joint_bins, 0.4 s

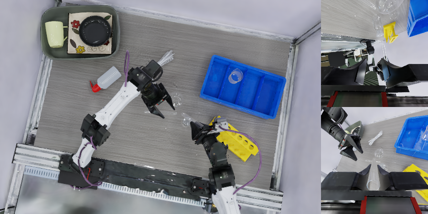R joints 22 46 37 -11 -7 26, 266 -153 216, 81 48 -34, 31 -84 -44, 18. L joints -31 129 124 -85 42 -74, 298 -30 190, -32 -58 -75, 72 -66 20, 48. Camera 147 -22 1526, 12 1 -99, 18 -98 1

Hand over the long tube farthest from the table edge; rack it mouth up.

75 140 165 61 98 72 0 126 136 140 124 118 164 143
